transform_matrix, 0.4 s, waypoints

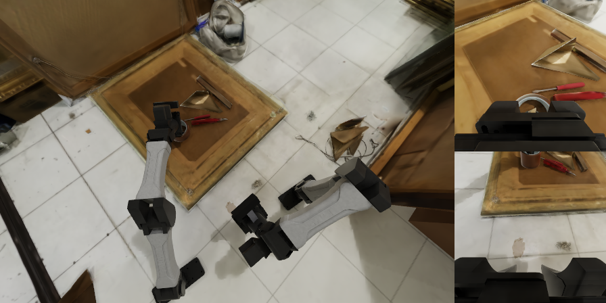R 64 -47 84, 64 6 -77, 12 -99 2, 54. L 555 7 63, 61 -33 -72, -47 -88 0, 16. Camera 120 14 780, 28 -19 -94, -55 -84 1
right matrix: 0.762 0.115 0.637 0.064 0.103 -0.993 0.057 -0.047 0.639 0.022 -0.769 0.084; gripper: 0.054
left matrix: 0.634 -0.475 0.610 0.555 -0.341 -0.880 -0.330 0.007 0.694 0.002 -0.720 0.063; gripper: 0.016

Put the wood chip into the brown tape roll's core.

right matrix: 0.761 0.115 0.638 0.064 0.102 -0.993 0.058 -0.047 0.640 0.021 -0.768 0.084
left matrix: 0.614 -0.482 0.625 0.561 -0.334 -0.876 -0.347 0.002 0.715 0.004 -0.699 0.063; gripper: 0.012
